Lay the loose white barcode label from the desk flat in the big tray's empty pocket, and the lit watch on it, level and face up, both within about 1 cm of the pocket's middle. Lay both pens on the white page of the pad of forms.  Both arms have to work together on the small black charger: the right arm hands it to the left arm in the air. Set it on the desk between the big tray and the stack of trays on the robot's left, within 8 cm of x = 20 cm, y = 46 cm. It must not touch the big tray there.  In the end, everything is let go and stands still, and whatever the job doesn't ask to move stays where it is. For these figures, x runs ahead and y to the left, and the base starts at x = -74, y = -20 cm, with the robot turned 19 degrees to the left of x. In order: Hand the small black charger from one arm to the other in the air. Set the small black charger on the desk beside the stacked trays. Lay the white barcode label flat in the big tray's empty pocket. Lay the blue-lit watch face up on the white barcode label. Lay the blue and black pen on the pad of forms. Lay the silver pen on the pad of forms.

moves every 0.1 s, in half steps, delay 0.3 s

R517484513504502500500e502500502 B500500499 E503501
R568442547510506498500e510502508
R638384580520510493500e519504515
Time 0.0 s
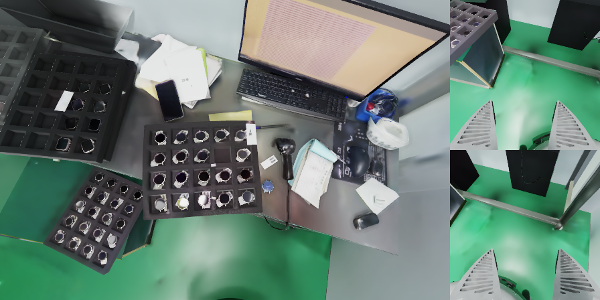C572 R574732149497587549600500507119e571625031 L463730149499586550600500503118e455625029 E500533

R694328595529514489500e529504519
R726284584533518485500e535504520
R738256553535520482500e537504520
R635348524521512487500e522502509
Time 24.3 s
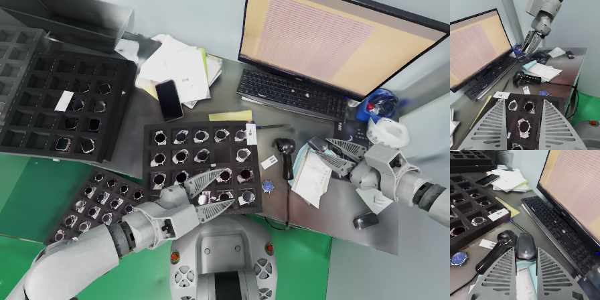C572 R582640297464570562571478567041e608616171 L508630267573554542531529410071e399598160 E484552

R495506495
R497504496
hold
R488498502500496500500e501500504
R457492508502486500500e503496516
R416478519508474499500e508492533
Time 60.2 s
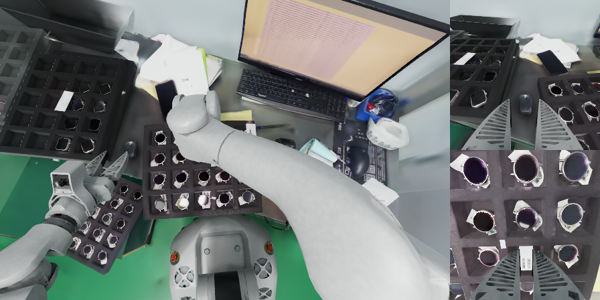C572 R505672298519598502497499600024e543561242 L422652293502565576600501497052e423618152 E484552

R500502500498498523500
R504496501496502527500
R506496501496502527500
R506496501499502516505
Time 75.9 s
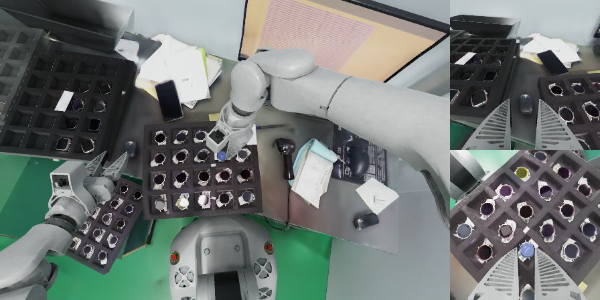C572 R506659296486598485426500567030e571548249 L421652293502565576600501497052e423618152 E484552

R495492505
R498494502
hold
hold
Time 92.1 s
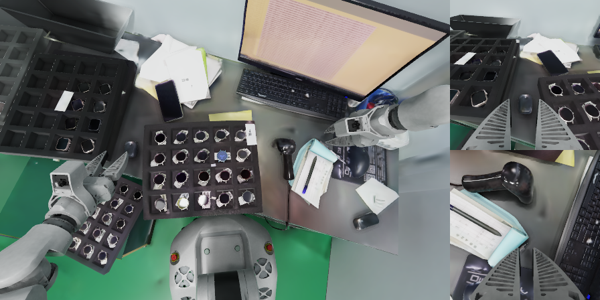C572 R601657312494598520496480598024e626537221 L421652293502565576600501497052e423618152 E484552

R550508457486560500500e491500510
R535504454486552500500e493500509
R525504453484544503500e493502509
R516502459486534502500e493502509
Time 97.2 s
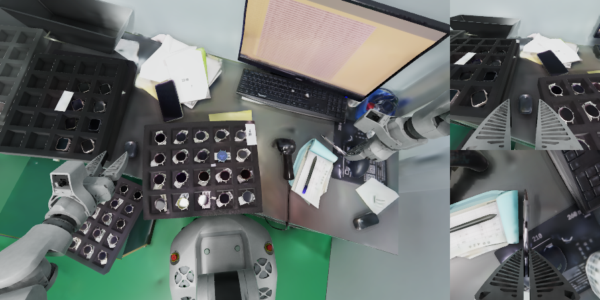C572 R619664297501600500570499572007e623540225 L421652293502565576600501497052e423618152 E484552

R504468501
R504480501
R502490502
R504498499
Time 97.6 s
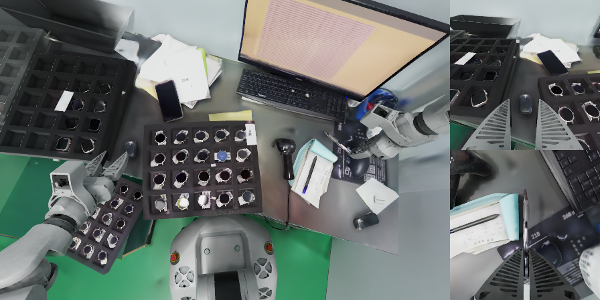C572 R619658297501600500570499572007e623537224 L421652293502565576600501497052e423618152 E484552

hold
hold
hold
hold
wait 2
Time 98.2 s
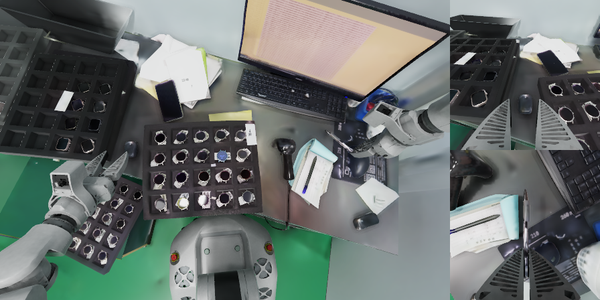C572 R619657297501600500570499572007e623536224 L421652293502565576600501497052e423618152 E484552

hold
R499500504502498500500e500500500
R499496516504492499500e502498500
R496494537510482500500e500498500
R488490553514472500500e502496498
R480484562516462499500e502494498
R468480566518454499500e502494498
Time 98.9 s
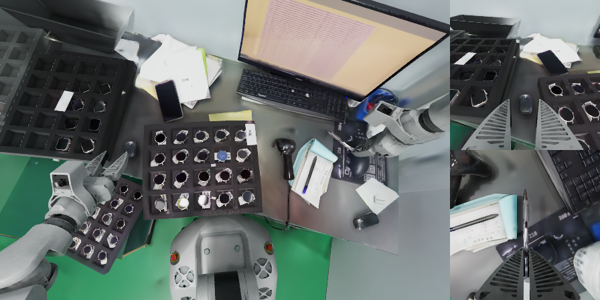C572 R620656300502600503566496575007e623536224 L421652293502565576600501497052e423618152 E484552

R458478564518448499500e502492498
R444476556516440499500e502492498
R436476543514434498500e502490498
R429478524510432496500e502490498
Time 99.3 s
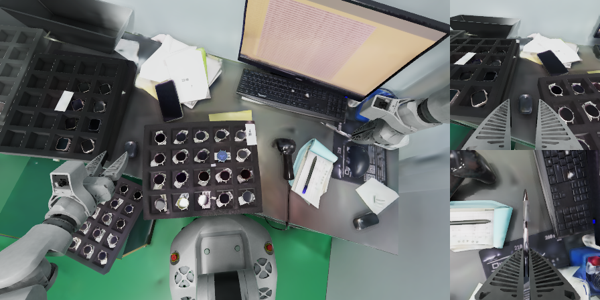C572 R617653312502599514543486589007e624535223 L421652293502565576600501497052e423618152 E484552

R426482504507430495500e501490496
R428488483503428495500e503488495
R437494462499426494500e503488495
R448498446495428493500e503490495
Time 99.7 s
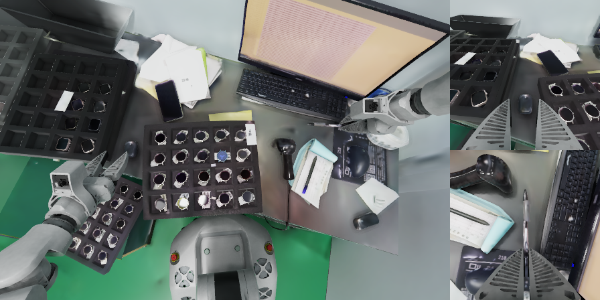C572 R606648319497597523498477597007e624533222 L421652293502565576600501497052e423618152 E484552

R458502432490432491500e501490496
R477506423488436490500e501492496
R491506418488442488500e503492495
R501504423488450488500e503492495
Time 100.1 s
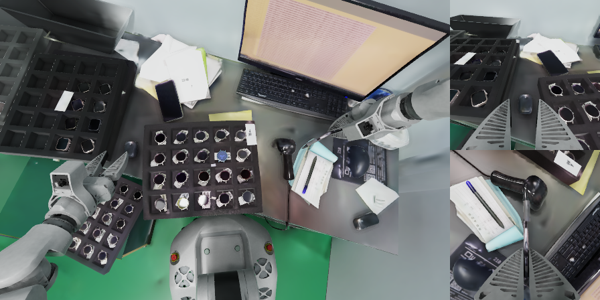C572 R595648309492598517443482580007e625531221 L421652293502565576600501497052e423618152 E484552

R507504430486456490500e502494498
R513504441489464492500e500496498
R513502457491474493500e502496498
R504500475493486497500e500498500
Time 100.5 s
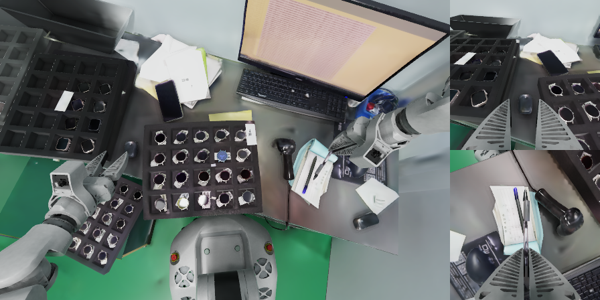C572 R595649295497600507419493558007e625529220 L421652293502565576600501497052e423618152 E484552

R498500490498494500500e500498500
R497500496
R495500497
R496500499
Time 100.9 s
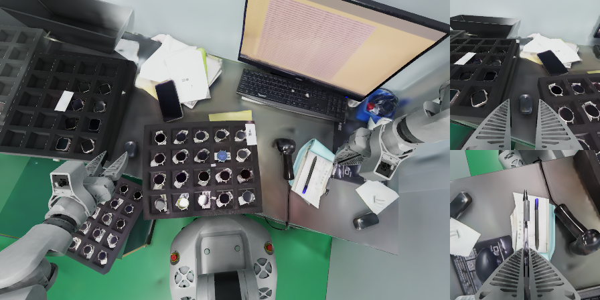C572 R598650288500600501411500545007e626529219 L421652293502565576600501497052e423618152 E484552

R496500499
R496500499
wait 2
R498512500
R498524500
R502534498
R500534500e503532506
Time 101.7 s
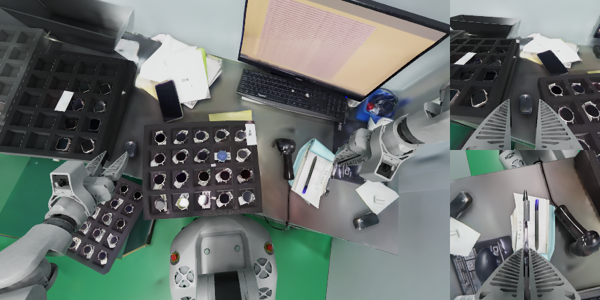C572 R597650288499600502410499544007e626529220 L421652293502565576600501497052e423618152 E484552

R500534500e503534504
R505540491
R503538495
R502524500
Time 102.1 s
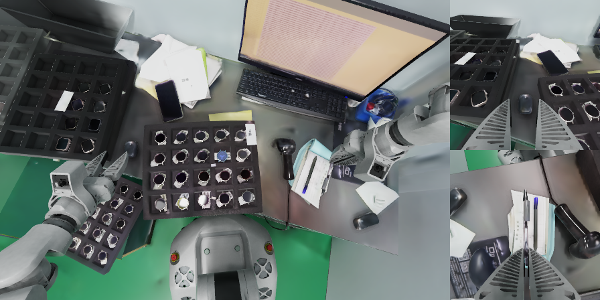C572 R597654288499600502410499544007e626532220 L421652293502565576600501497052e423618152 E484552

R502524500
R500528500
R500534500
R500534500
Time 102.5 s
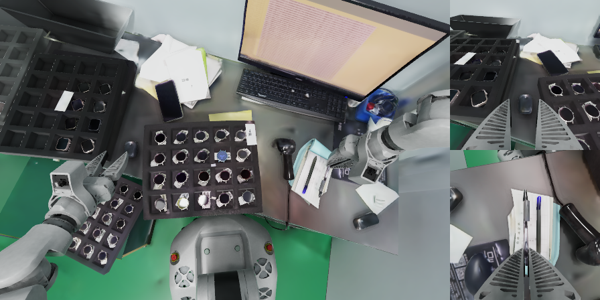C572 R597660288499600501410499544007e625535221 L421652293502565576600501497052e423618152 E484552

R502534500
R502530500
R502526498
R500522500
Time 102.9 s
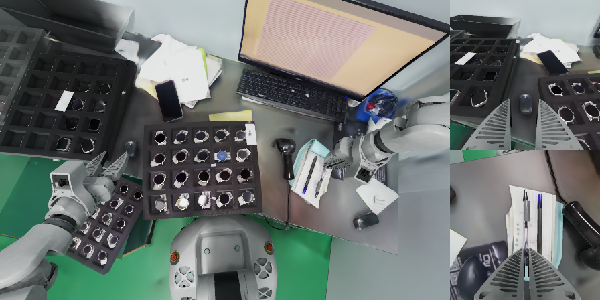C572 R597665288499600501410499544007e625537222 L421652293502565576600501497052e423618152 E484552

R500516500
R500512500
R500508500500500500514
R500504502500500500514
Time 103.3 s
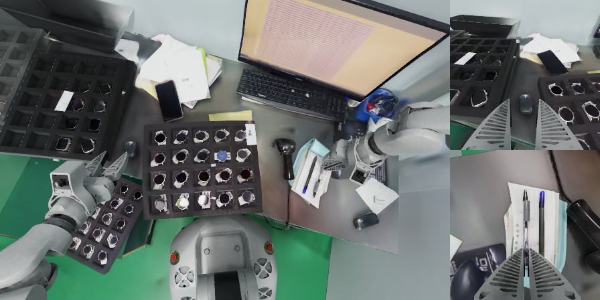C572 R597670287499600501410499544007e624539223 L421652293502565576600501497052e423618152 E484552

R500502502500500498510
hold
R498504498
hold
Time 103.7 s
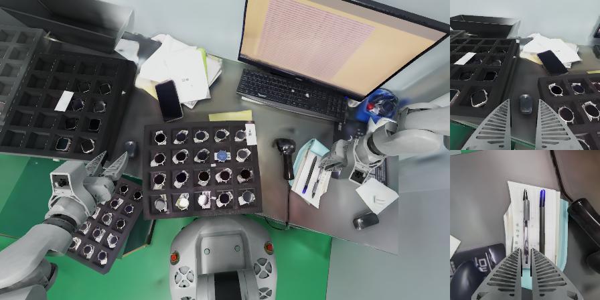C572 R597670288500600501410499544019e624540224 L421652293502565576600501497052e423618152 E484552

R500490500
R500476500
R498468502
R498466502500500502530
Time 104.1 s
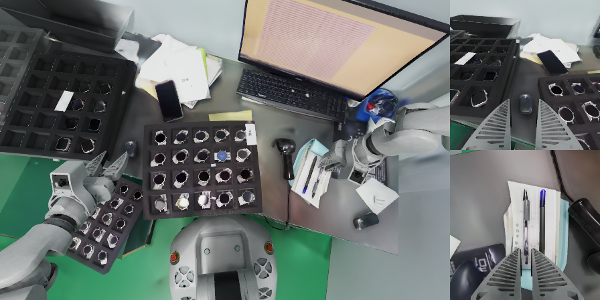C572 R597670287500600501410500544020e624539224 L421652293502565576600501497052e423618152 E484552

R500466500500500502530
R500466500500502500516
R500468502
R501468504
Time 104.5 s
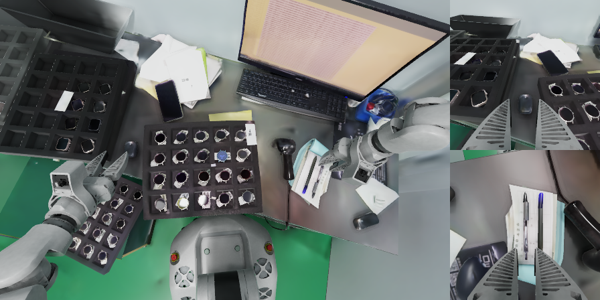C572 R597664287500600501410499544046e625537222 L421652293502565576600501497052e423618152 E484552

R500466500
R498466500e508496489
R498468502e508498489
R498482500
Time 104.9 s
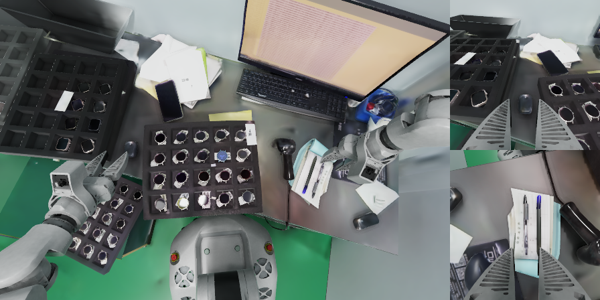C572 R597659288500600501411500545048e625535221 L421652293502565576600501497052e423618152 E484552

R498492500
R498494502
R498496502
R498496502
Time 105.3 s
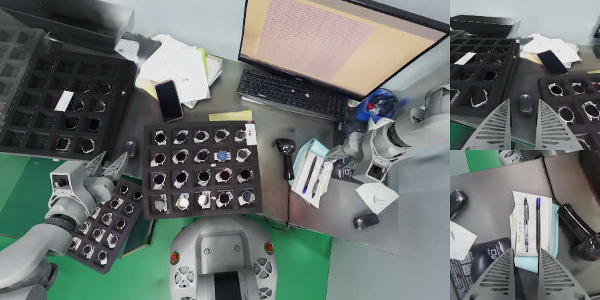C572 R597655287500600501411500545048e627535220 L421652293502565576600501497052e423618152 E484552

hold
hold
hold
hold
hold
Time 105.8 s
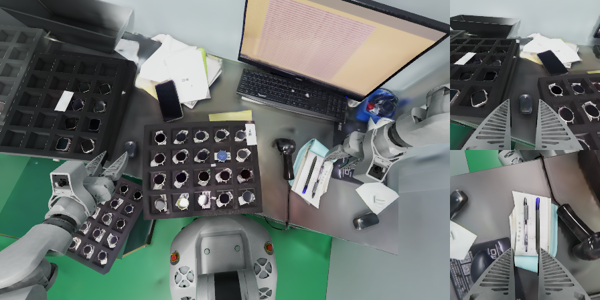C572 R597655287500600501411500545048e627534219 L421652293502565576600501497052e423618152 E484552

hold
hold
hold
hold
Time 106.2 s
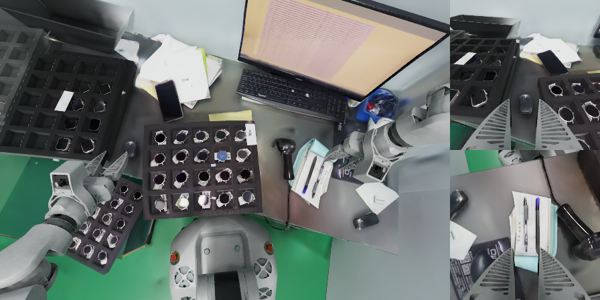C572 R597655287500600501411500545048e627534219 L421652293502565576600501497052e423618152 E484552

hold
hold
hold
hold
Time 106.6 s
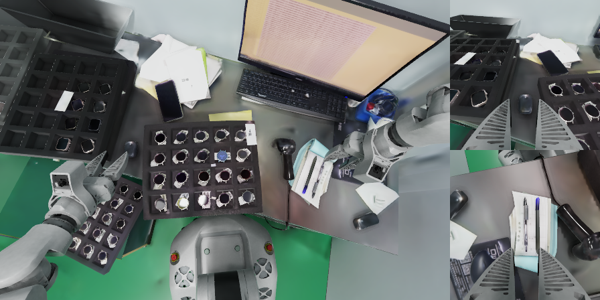C572 R597655287500600501411500545048e627534219 L421652293502565576600501497052e423618152 E484552

hold
hold
hold
hold
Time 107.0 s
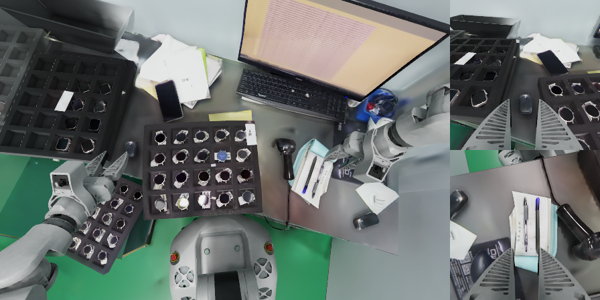C572 R597655287500600501411500545048e627534219 L421652293502565576600501497052e423618152 E484552

done
